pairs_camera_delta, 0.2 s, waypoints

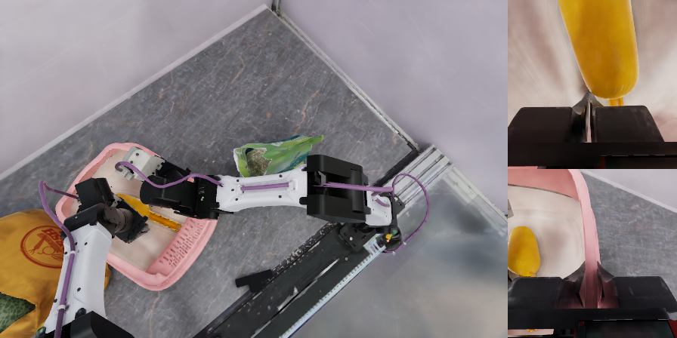R -237 -3 720, -64 -46 61, 58 -81 0, 14. L -309 164 769, -10 16 98, 63 -75 18, 0. Camera 801, 0 -27 -96

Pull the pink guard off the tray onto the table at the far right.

R: position x=-2 y=-4 z=-20 rotation rx=-0.1 ry=-0.3 rz=-0.8 grip=-14 | L: position x=-1 y=+8 z=+7 rotation rx=-1.1 ry=-0.2 rz=-0.1
